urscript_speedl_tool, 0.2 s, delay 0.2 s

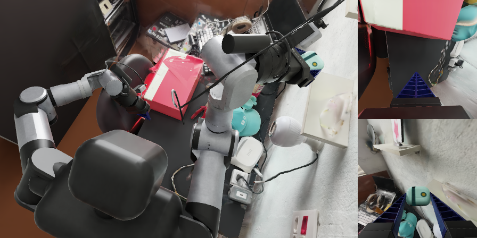R 345 488 386, 88 31 36, 39 -1 -92, 63. L -143 1007 459, 48 87 -13, 84 -50 -21, 0. Camera 1138, 0 91 41, 100 0 0

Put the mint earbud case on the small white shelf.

speedl(in_tool([-0.015, 0.066, 0.081, -0.09, -0.27, -0.02]), a=5) # right
rq_move(127) # right
speedl(in_tool([0.000, 0.000, 0.000, 0.00, 0.00, 0.00]), a=5) # left
rq_move(255) # left
